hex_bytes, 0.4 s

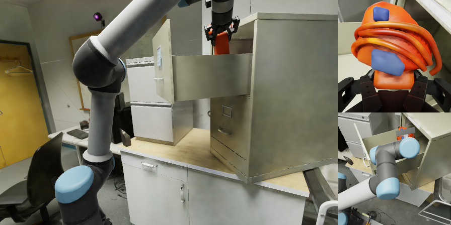R 236 -125 778, 21 62 76, 97 -20 -10, 54. Camera 563, -1 23 97, 100 6 0

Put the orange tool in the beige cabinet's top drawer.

6CE63ECFA9835D986AD4E
